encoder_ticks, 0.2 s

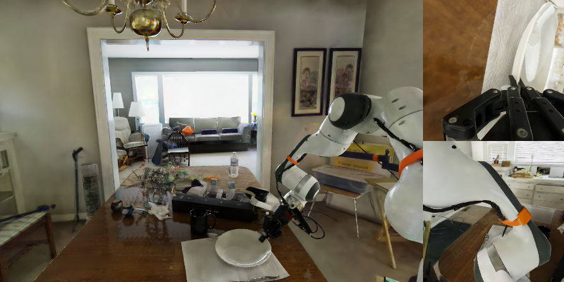R joints -59 50 15 -105 44 121 -59, 484 -258 35, 34 71 -61, 25 56 79, 4. Camera 138 536 611, 60 -78 -18, -79 -61 -1
1373,2615,2215,855,2551,3429,1374,4

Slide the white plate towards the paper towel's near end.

1371,2629,2209,874,2532,3394,1372,0
